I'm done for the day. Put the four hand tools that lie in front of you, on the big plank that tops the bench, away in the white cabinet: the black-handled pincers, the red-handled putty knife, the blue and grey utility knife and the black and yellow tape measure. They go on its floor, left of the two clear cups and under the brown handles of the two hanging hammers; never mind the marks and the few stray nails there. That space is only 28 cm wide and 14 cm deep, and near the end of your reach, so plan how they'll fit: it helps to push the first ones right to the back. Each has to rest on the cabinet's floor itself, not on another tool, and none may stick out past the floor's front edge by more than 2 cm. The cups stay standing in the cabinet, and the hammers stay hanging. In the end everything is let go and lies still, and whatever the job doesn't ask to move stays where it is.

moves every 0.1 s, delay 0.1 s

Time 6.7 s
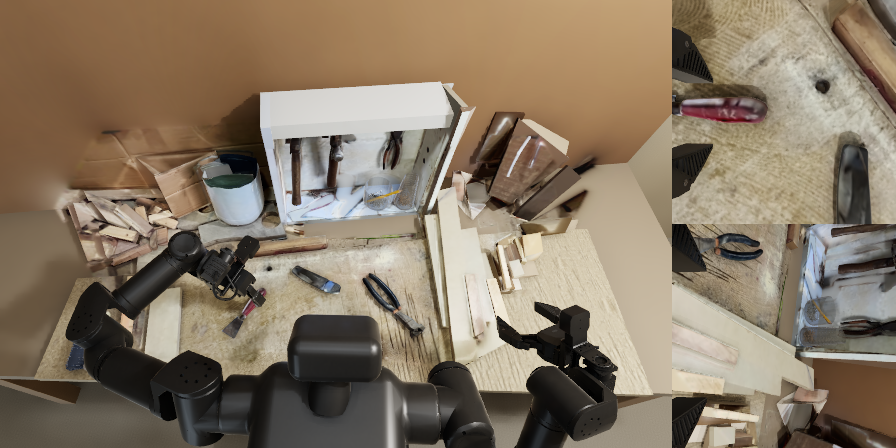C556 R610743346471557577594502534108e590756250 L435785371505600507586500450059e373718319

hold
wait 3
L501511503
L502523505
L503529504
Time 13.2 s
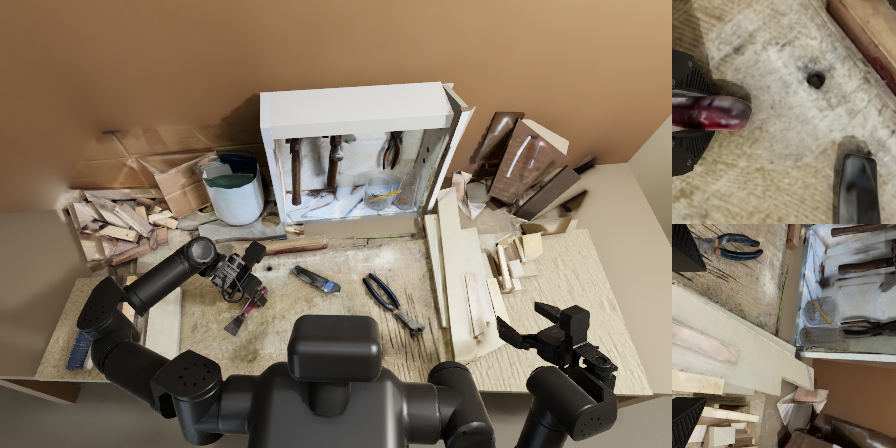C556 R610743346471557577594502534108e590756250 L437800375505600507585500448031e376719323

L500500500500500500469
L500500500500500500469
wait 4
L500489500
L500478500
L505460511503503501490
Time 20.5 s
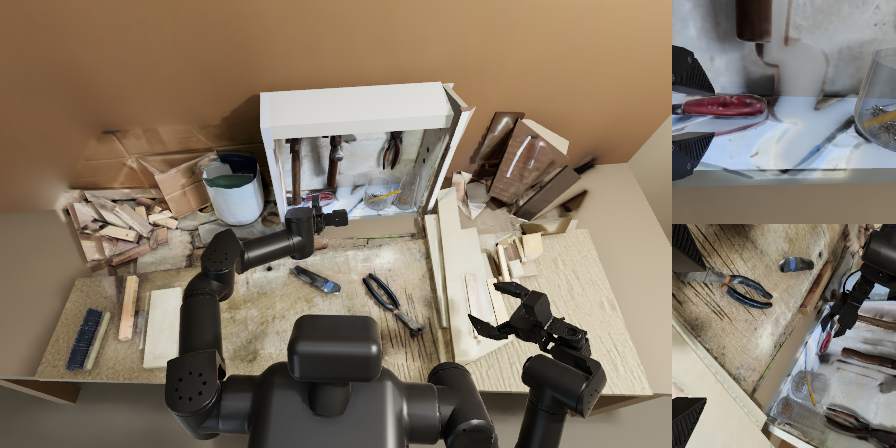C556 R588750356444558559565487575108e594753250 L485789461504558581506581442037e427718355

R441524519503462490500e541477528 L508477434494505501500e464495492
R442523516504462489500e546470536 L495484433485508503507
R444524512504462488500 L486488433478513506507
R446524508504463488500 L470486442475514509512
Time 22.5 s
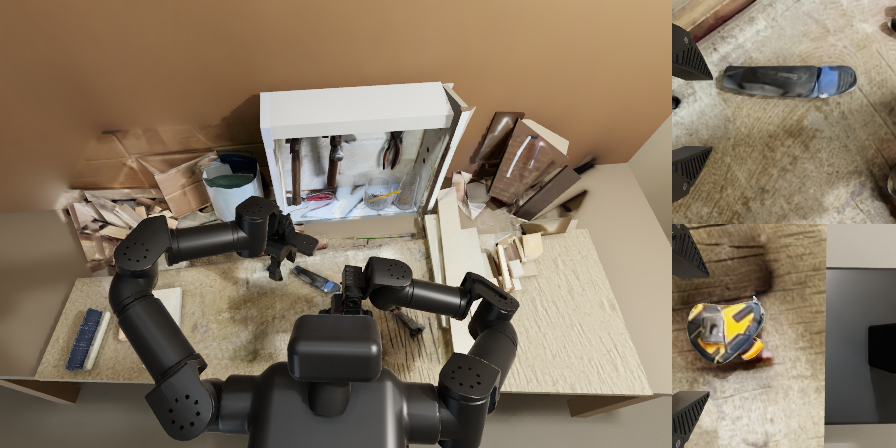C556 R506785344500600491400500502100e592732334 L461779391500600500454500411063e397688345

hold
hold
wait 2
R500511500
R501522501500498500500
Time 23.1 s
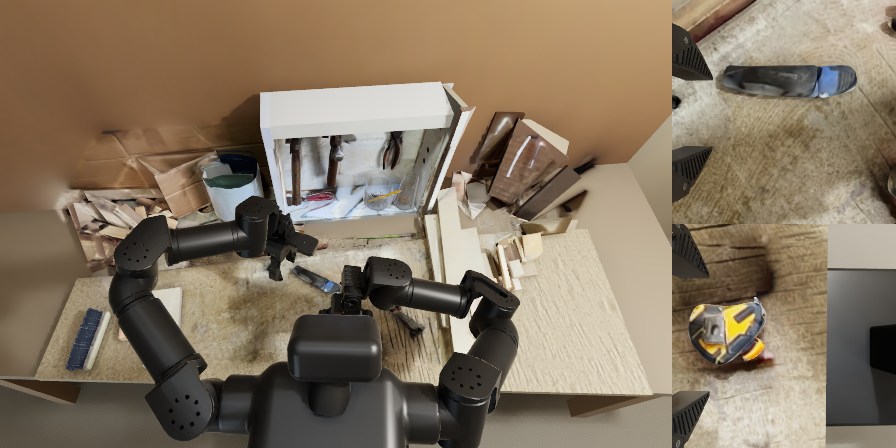C556 R506786345500600492400500502100e592730335 L461779391500600499454500411063e397688345

R502530501
R502530501e502493503
R502525499e502488506
R505519501
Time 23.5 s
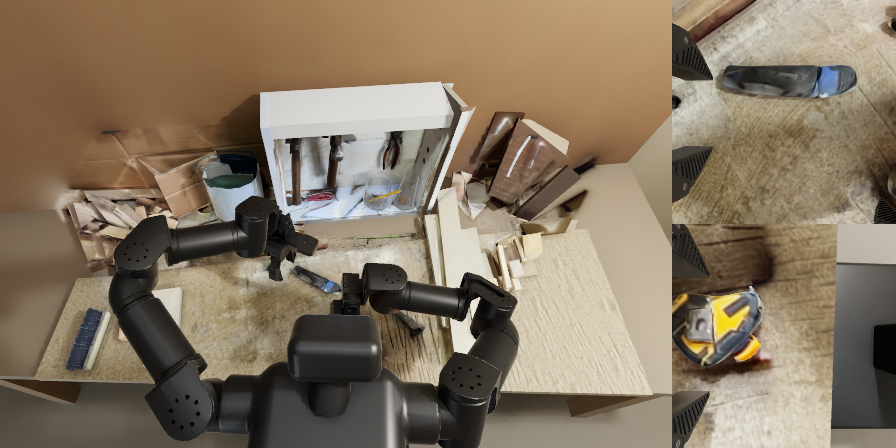C556 R505796344499600491400499500100e592731334 L460779391500600499454500411063e397688345

R502511501500500499460
R501504501500500500460
R500501501500500500460
R500501500500500500460
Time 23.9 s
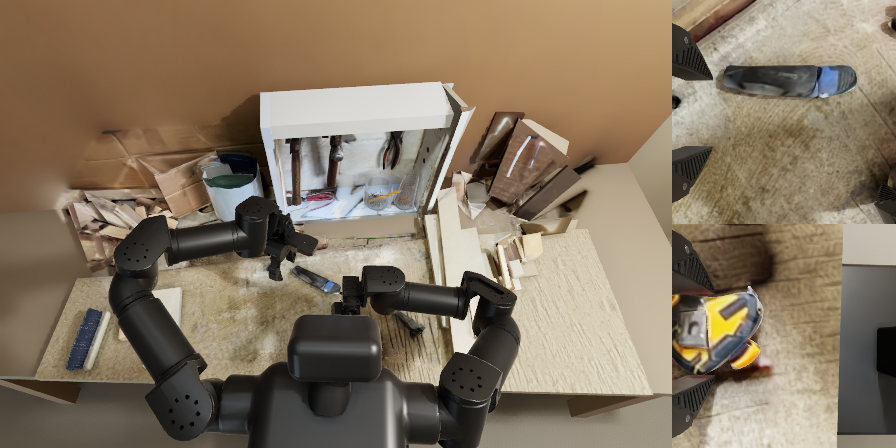C556 R506800345500600491400500500073e592730335 L460779391500600499454500411063e397688345

R500500500500500500460
R500500500500500500460
R500501500500500500460
hold
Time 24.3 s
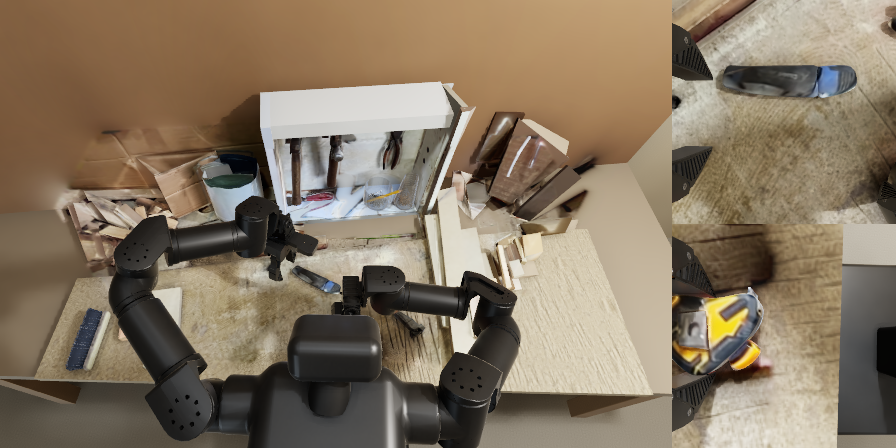C556 R506800345500600491400500500070e592729335 L460779391500600499454500411063e397688345

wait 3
R500490500
R500480500
R500459511502503502490
R500446521503507503490e510465510
R502460545507516506490e515467505
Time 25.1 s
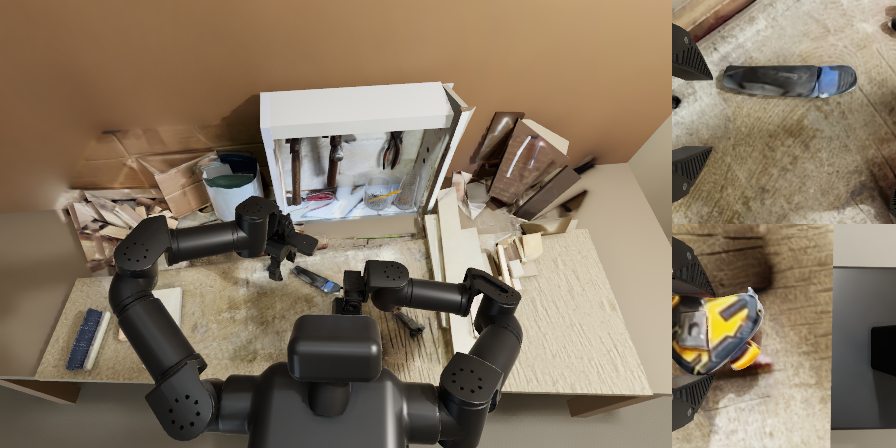C556 R507790346499600490400499503070e594726335 L460779391500600499454500411063e397688345

R505480564510523508490
R509495571509528508490
R508498571509528509490
R508501569508527509490
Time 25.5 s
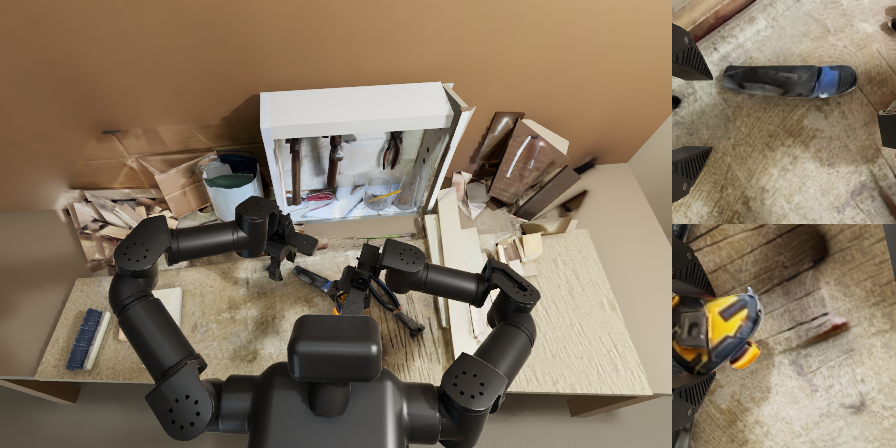C556 R508783370487599505407486534070e599719335 L460779391500600499454500411063e397688345

R508501569508527509490
R507501570508528509490
R506501568508527509490e488519500
R506501568508527510490e483522502
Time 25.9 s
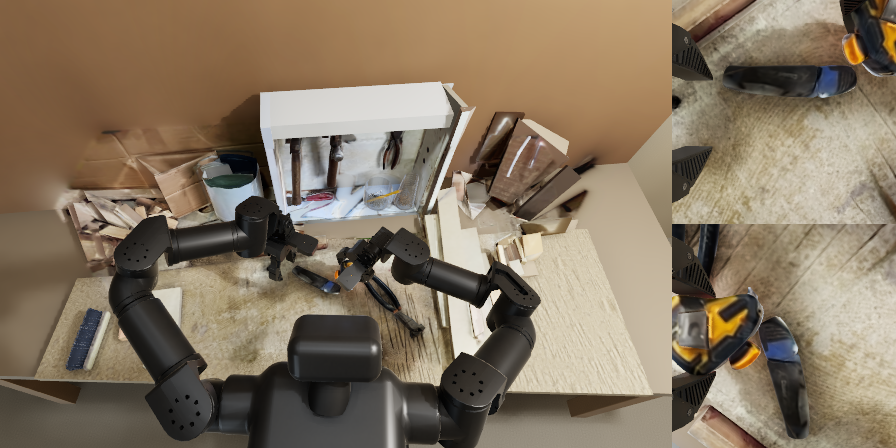C556 R512784398481595523429470564070e598722334 L460779391500600499454500411063e397688345

R504502567508527511490
R506502568508527509490
R505501568508527509490
R504499560508524509490
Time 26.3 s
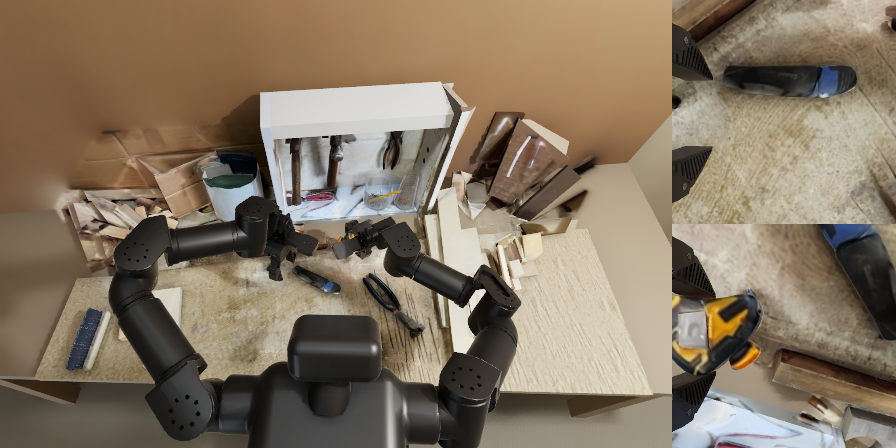C556 R515786426481589542463454581070e590730336 L460779391500600499454500411063e397688345

R503499552507521508490e465515508
R502499537504514505490e472511506
R500499525502510504490
R501497514502505502490
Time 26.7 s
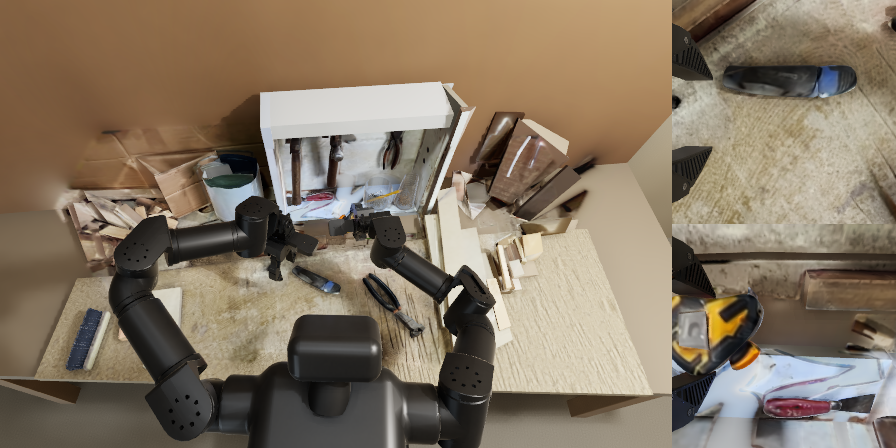C556 R517787444486584553489446583070e578734339 L460779391500600499454500411063e397688345

R500495506
R500495503
R500495503
R500495503
R500495503
R500496502
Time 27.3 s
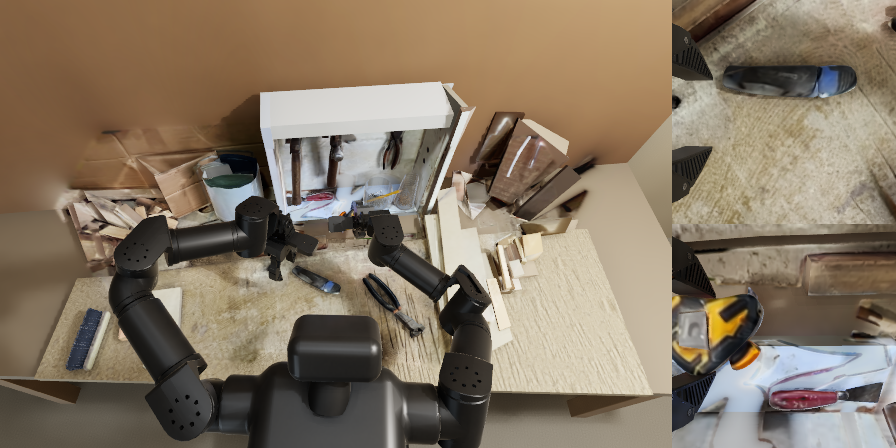C556 R517787446486583554491445583070e576735340 L460779391500600499454500411063e397688345

R500497501
hold
hold
hold
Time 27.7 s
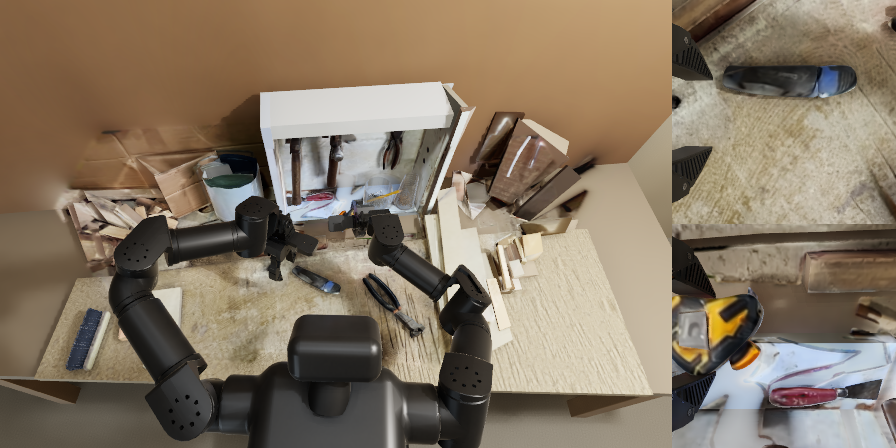C556 R517786446486583554492444583070e576734340 L460779391500600499454500411063e397688345

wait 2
R500503510
R499505520
R499508530
R499510537
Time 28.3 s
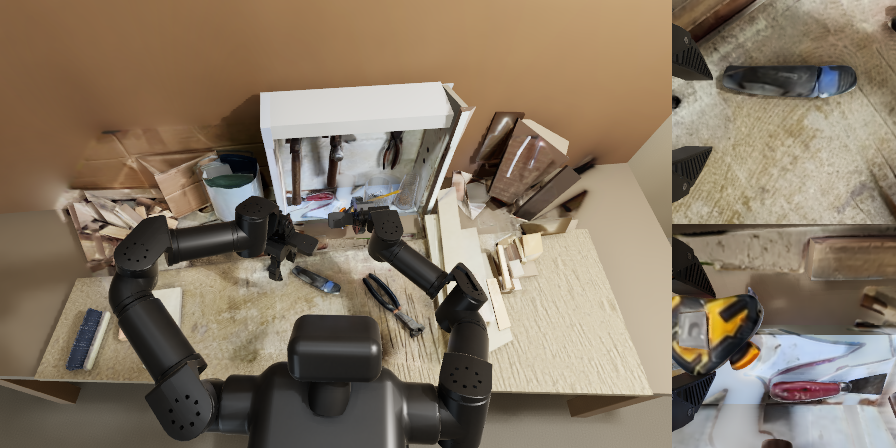C556 R517787450486583555491444582070e574734342 L460779391500600499454500411063e397688345

R500510535
R501510531
R500511522
R500512515
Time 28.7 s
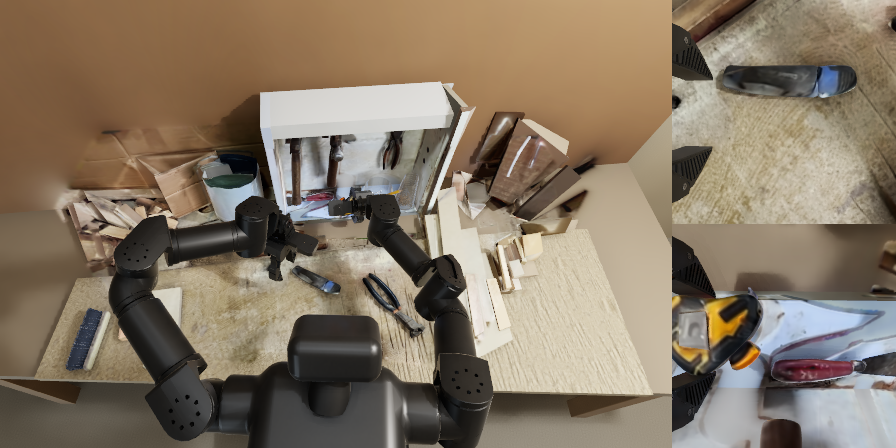C556 R517791465486582555491444582070e559727348 L460779391500600499454500411063e397688345

R499511508
R499507504
R500503502502500500514
R500501502504500501500
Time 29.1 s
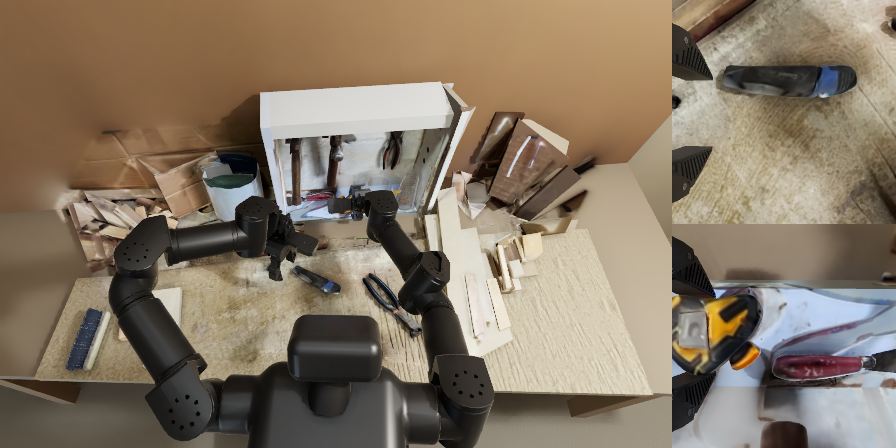C556 R516794469486582555492443582070e551723349 L460779391500600499454500411063e397688345

R500501501508500501511
R500501501511500501505
R496502504511500501460
R494500510510500501460
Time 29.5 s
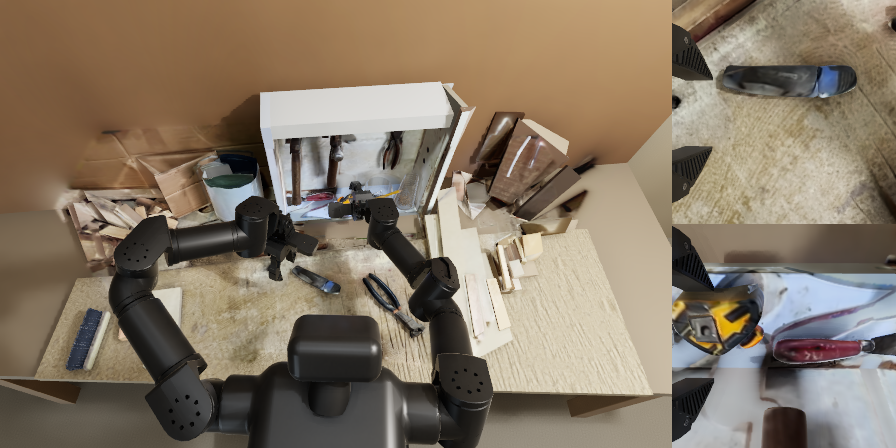C556 R516792471485575565493434575081e557728347 L460779391500600499454500411063e397688345

R494500510506500500461e490496502
R497503508503501500480
R500503507501500499492
R499504504
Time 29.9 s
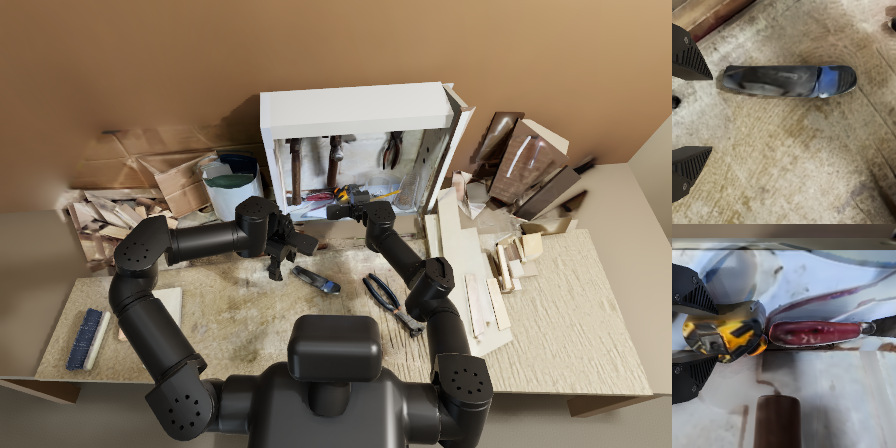C556 R515791476485567573494426567038e554728347 L460779391500600499454500411063e397688345

R501504502
R501504499
R500504498
R500504498
